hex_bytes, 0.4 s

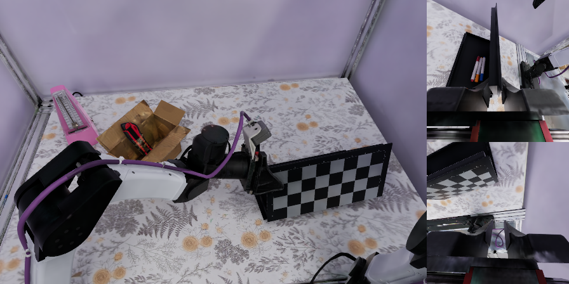R 436 477 315, 2 96 27, 100 -1 -5, 29. L 143 589 365, 98 20 9, 17 -41 -89, 20. Camera 718, -1 77 64, 100 1 0

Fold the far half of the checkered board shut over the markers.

800800800800800800A4C80A6BC80475A80452CE7A
